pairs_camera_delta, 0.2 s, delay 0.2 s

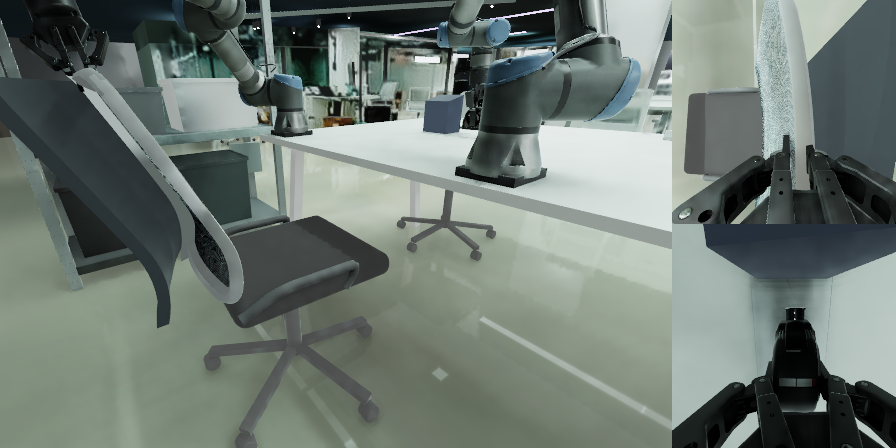R 551 -425 1285, 5 94 35, 81 -25 54, 45. L -461 -261 604, 33 93 14, -82 35 -45, 16. Camera 192, -2 -92 -39

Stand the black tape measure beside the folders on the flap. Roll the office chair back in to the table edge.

R: position x=-3 y=+21 z=+11 rotation rx=+0.0 ry=-0.1 rz=+0.1 grip=-40 | L: grip=-16
